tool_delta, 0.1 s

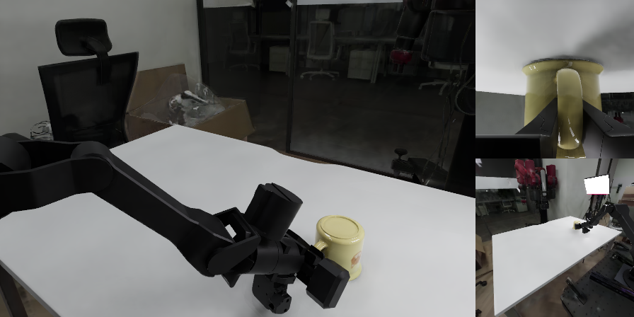R 135 404 457, 70 50 50, -58 -1 81, 10. Camera 451, -1 42 91, 100 2 0

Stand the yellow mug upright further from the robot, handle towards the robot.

R491501495499497499490
